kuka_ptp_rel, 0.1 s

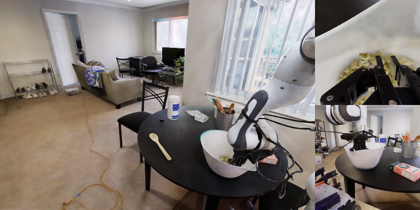R joints 0 8 -6 -162 10 170 -24, 353 -50 64, -1 1 -100, -17 99 1, 18. Camera -98 523 706, 87 -26 -41, -29 -96 1

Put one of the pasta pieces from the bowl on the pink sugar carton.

PTP_REL {A1 -0.38, A2 0.69, A3 0.54, A4 0.15, A5 0.47, A6 0.55, A7 -0.31}
GRIP(18.4)
